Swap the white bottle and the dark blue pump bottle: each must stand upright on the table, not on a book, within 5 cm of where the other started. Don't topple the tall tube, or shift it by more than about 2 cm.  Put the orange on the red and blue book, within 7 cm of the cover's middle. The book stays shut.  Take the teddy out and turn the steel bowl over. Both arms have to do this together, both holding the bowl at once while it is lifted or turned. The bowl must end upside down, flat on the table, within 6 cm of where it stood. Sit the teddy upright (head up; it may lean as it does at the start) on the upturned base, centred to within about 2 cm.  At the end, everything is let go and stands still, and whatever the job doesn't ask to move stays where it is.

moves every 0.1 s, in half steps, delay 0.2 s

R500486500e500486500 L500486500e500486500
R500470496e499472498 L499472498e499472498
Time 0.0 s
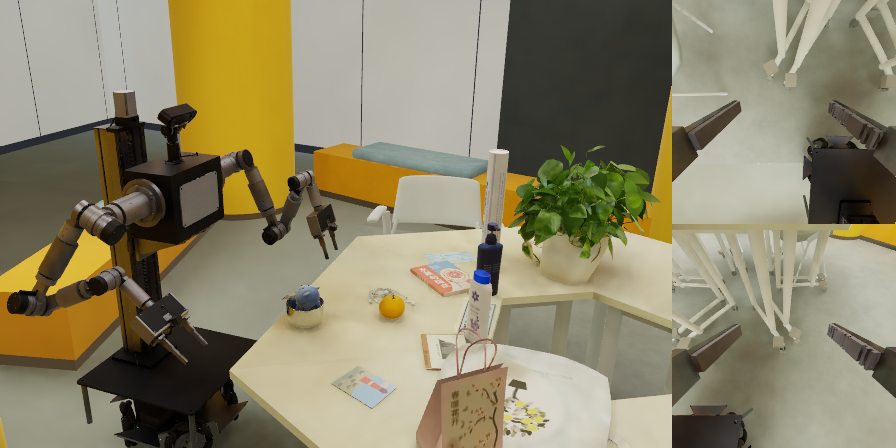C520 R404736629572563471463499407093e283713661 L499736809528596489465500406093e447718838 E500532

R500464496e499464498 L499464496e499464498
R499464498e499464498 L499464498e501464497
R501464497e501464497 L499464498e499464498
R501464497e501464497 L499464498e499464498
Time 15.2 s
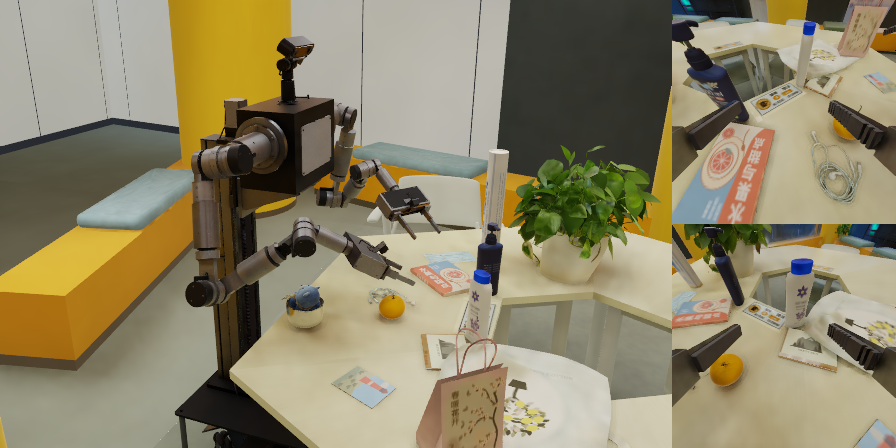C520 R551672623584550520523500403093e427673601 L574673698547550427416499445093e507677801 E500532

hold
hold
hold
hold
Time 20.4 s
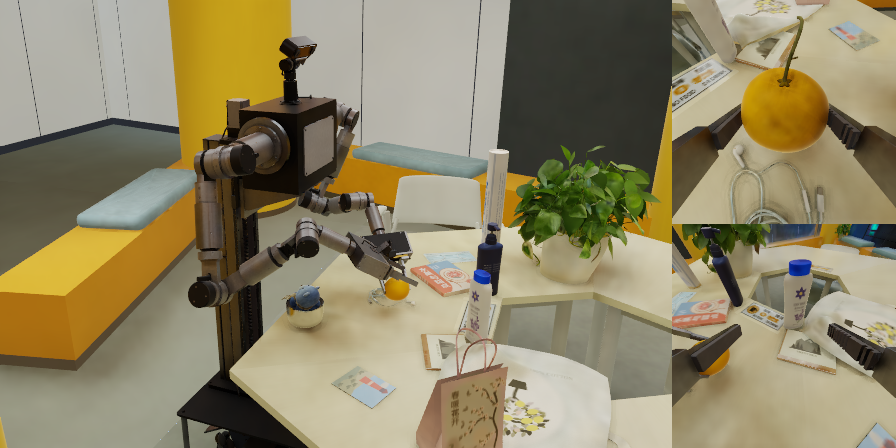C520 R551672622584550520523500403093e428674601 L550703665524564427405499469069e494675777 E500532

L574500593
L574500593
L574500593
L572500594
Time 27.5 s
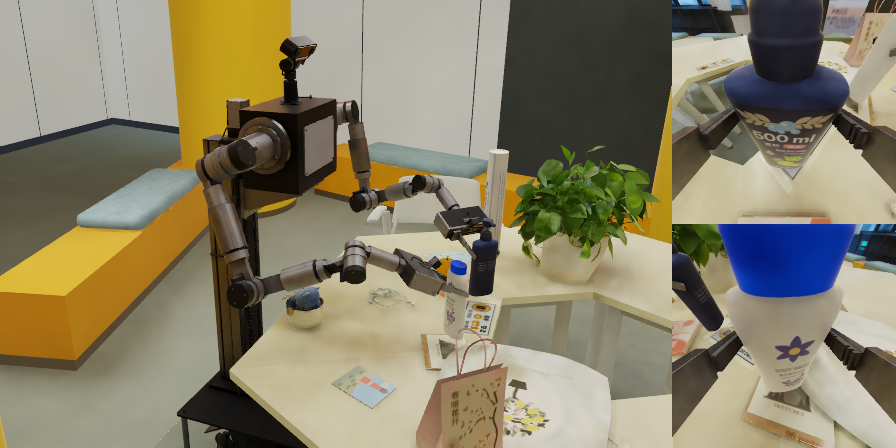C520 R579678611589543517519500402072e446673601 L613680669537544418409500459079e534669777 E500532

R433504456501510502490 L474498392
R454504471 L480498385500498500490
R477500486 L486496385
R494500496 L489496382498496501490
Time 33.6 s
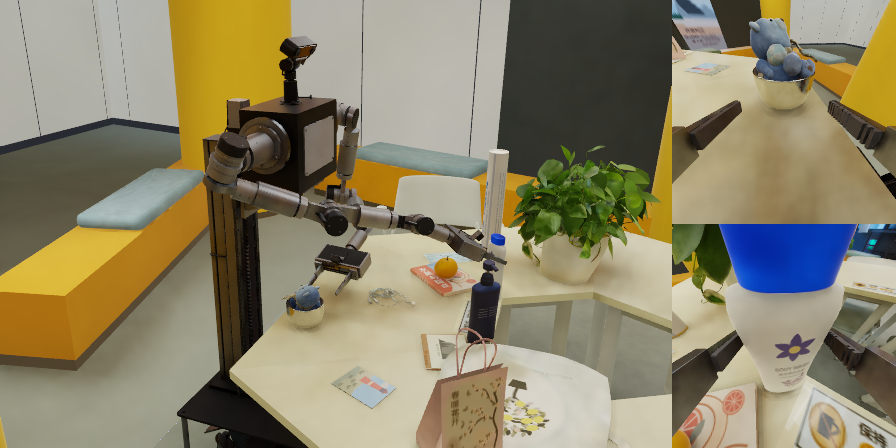C520 R630689692589543518520500402072e498638649 L492708672455531416412500547092e515675807 E500532

hold
R501500502499502498520
R499500503500502500520
R500498500498498501513
hold
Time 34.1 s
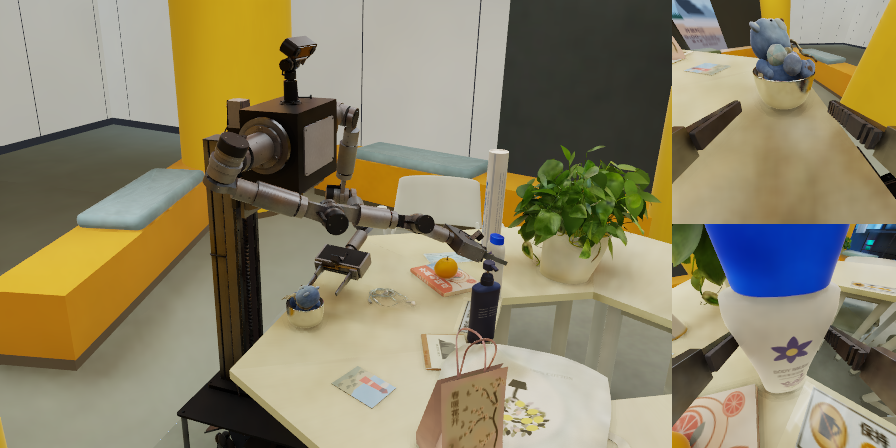C520 R630689693589542517519499402090e498638650 L492708672455531416412500547092e515675807 E500532

hold
hold
hold
R477488496
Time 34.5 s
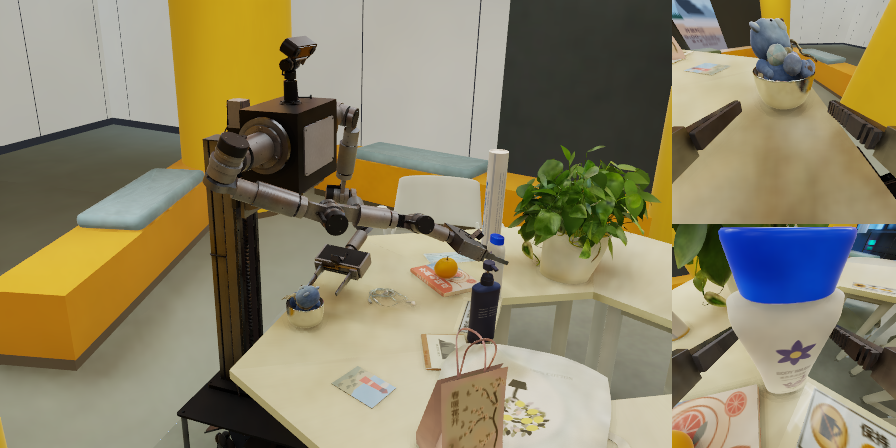C520 R630689693589542518519500402091e496640650 L492708672455531416412500547092e515675807 E500532

R456478492
R421480480
R398470472501496502500
R391474453500484504500e407588455
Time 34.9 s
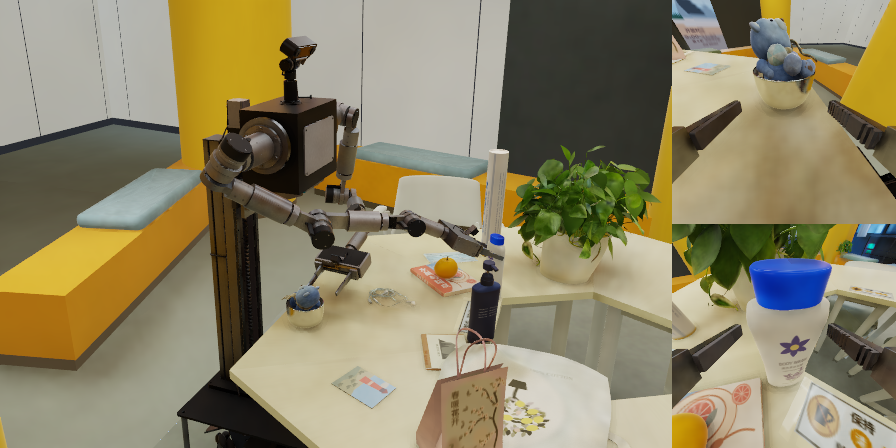C520 R621683691589541518520499402091e485651650 L492708672455531416412500547092e514675807 E500532

R386490436497474508500
R385498421492470507500
R388502420494468507500
R391498421494466507500
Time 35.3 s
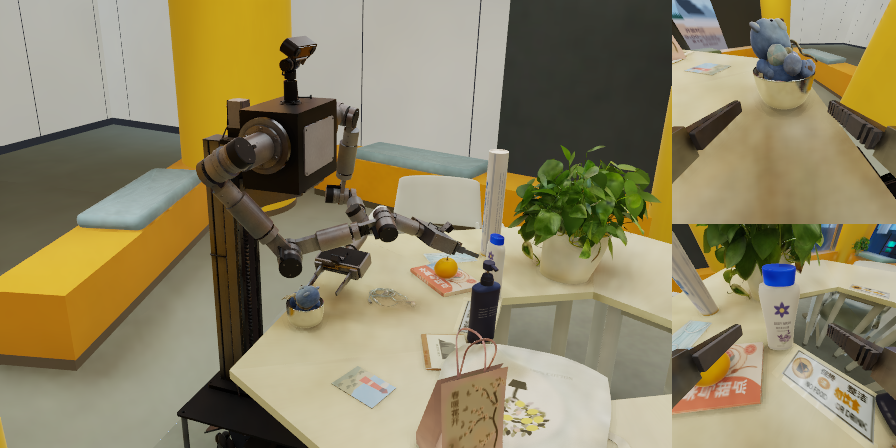C520 R597679678583546531536498407091e468667638 L492708672455531416412500547092e514675807 E500532

R391496421494466507500
R390494419494468507500
R390494419494468507500
R390494419494466507500
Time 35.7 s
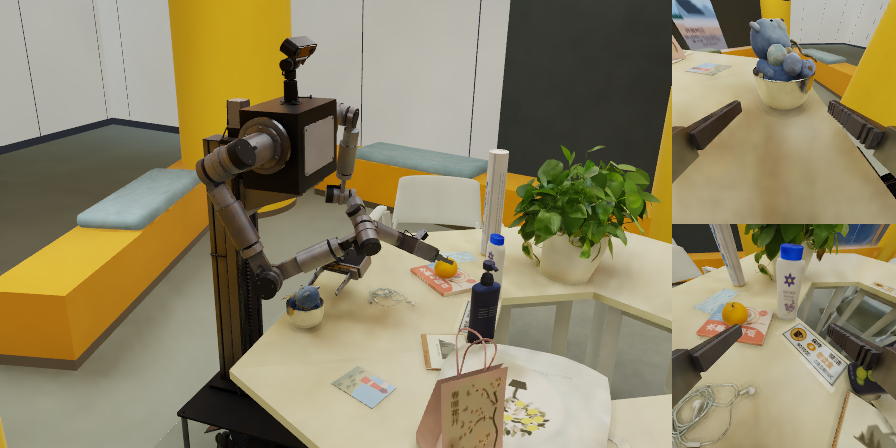C520 R576678664572551547557496418091e459673618 L492708672455531416412500547092e514675807 E500532

R389494417494466507500
R389492417494468507500
R388492420492468507500
R386494425492466507500
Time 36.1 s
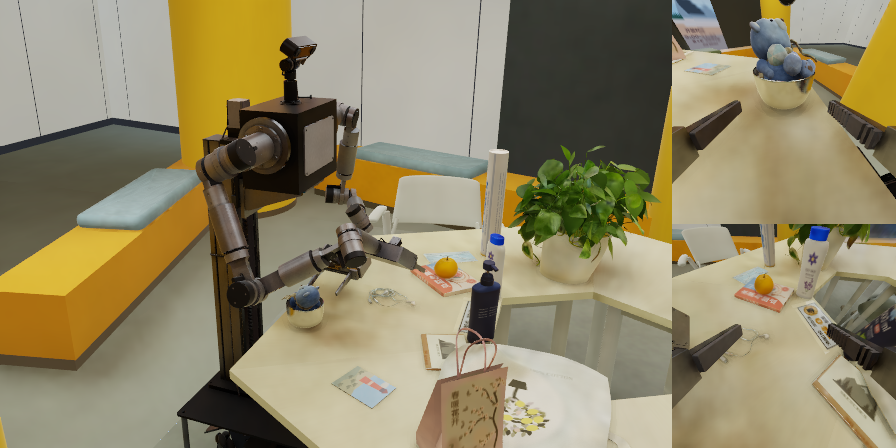C520 R551677647555557562576497435091e450671597 L492708672455531416412500547092e514675807 E500532

R385498428494464507500
R378502448493458505500
R374506460491458504500
R375512479491458504500
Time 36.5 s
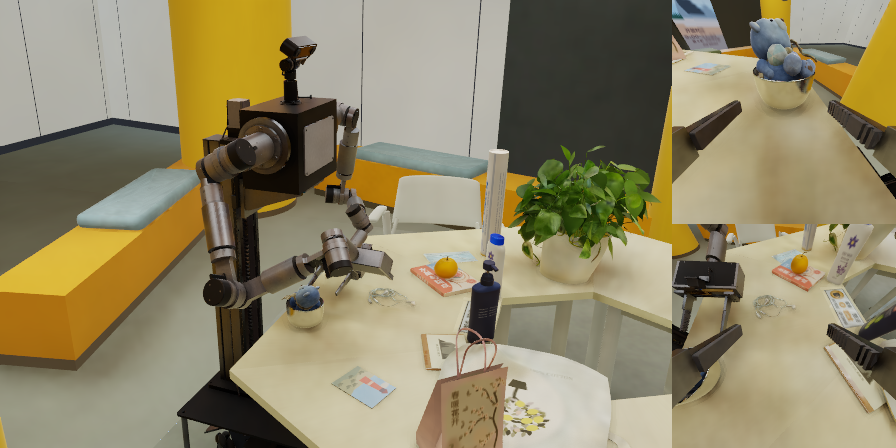C520 R523677631530563571593498463091e441665581 L492708672455531416412500547092e514675807 E500532

R377518493491456504500
R386522507493458503500
R394524514493460503500
R422518514494470502500
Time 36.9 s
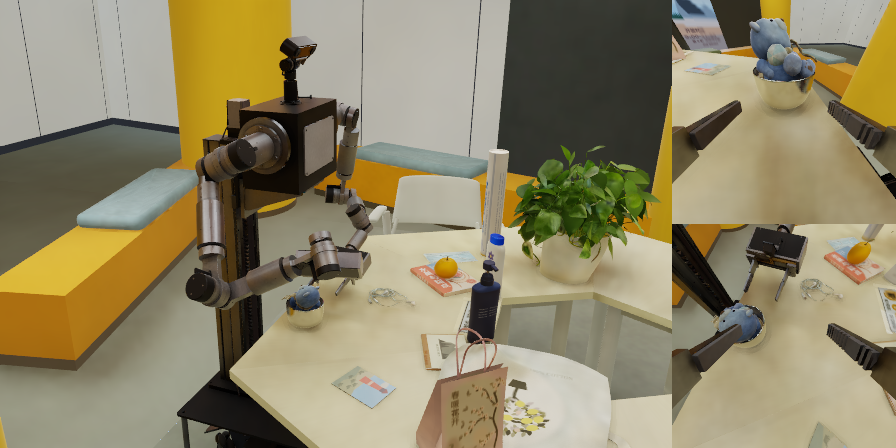C520 R499680628508568573600499490091e434662575 L492708672455531416412500547092e514675807 E500532

R449512514497480499500
R477504507499490498500
R496500501
hold
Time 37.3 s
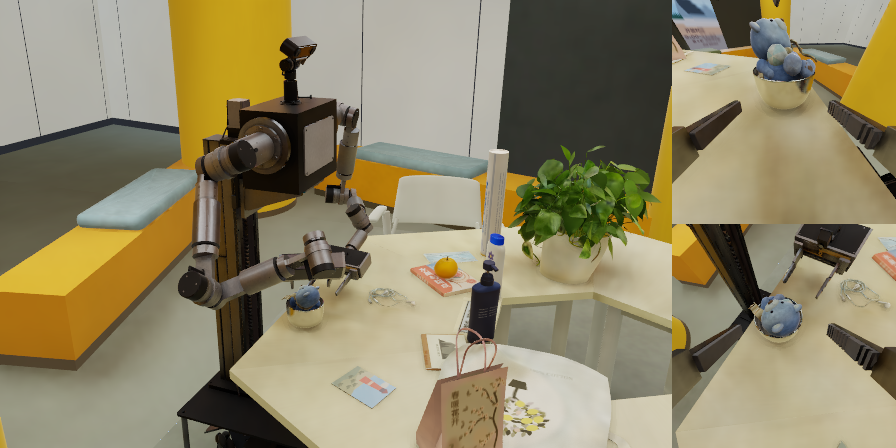C520 R484684631493571570599500511091e430662574 L492708672455531416412500547092e514675807 E500532

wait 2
R498512512
R497528525
R495540536
R493546542
